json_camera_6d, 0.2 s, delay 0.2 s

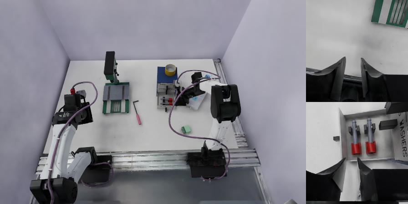R 140 4 1039, -82 30 49, 10 -77 63, 24. L -346 86 877, -13 -5 99, 98 -18 12, 33. Camera 954, 1 -51 -86
{"right": {"position": [0.140, 0.004, 1.039], "rotation": [-0.566, -0.563, -0.602, 0.095, -0.770, 0.631], "gripper": 0.024}, "left": {"position": [-0.346, 0.086, 0.877], "rotation": [-0.169, -0.983, -0.075, 0.977, -0.177, 0.120], "gripper": 0.033}}

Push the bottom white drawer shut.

{"right": {"position": [0.121, -0.021, 0.976], "rotation": [-0.443, -0.685, -0.578, 0.419, -0.728, 0.542], "gripper": 0.032}, "left": {"position": [-0.346, 0.086, 0.877], "rotation": [-0.169, -0.983, -0.076, 0.977, -0.177, 0.120], "gripper": 0.034}}
